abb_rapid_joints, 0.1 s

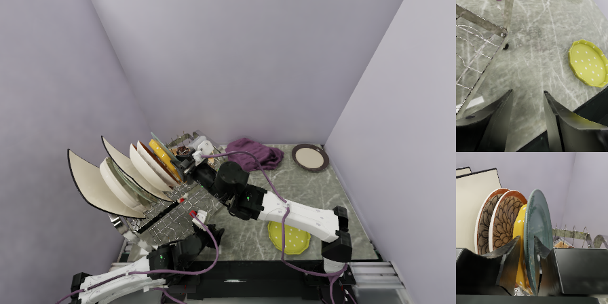R joints 71 111 114 12 16 -6, 230 236 485, 55 79 27, 82 -57 2, 21. L joints -70 17 13 -18 -34 -33, 146 136 144, 80 -52 -31, -42 -84 33, 44. Camera -101 72 880, 67 2 -74, 0 -100 -3
T_ROB_R: MoveAbsJ [71.2,110.9,114.3,12.0,15.9,-6.1], vmax, fine, tool0;
T_ROB_R: g_MoveTo 20.9;
T_ROB_L: MoveAbsJ [-69.8,17.2,13.4,-18.1,-34.4,-32.8], vmax, fine, tool0;
T_ROB_L: g_MoveTo 44.4;

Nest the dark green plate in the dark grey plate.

T_ROB_R: MoveAbsJ [71.0,110.9,114.7,13.0,14.6,-6.4], vmax, fine, tool0;
T_ROB_R: g_MoveTo 22.1;
T_ROB_L: g_MoveTo 44.0;
